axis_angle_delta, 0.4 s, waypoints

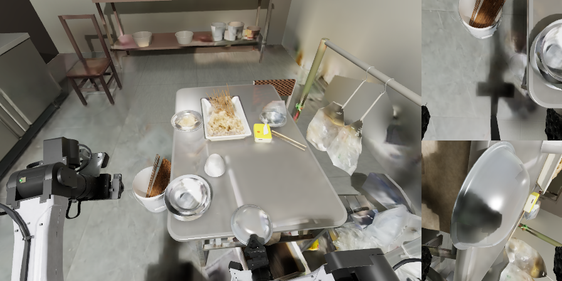R 144 -112 64, 88 -9 -46, 47 23 85, 94. L 275 353 315, 46 -1 -89, 1 -100 2, 94. Camera -50 48 838, 69 -3 -72, -6 -100 -2

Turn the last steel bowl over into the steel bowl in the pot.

right position: -0.2 1.0 -1.9; rotation: 0.66 -0.75 0.07 21.2
left position: 0.0 0.0 0.0
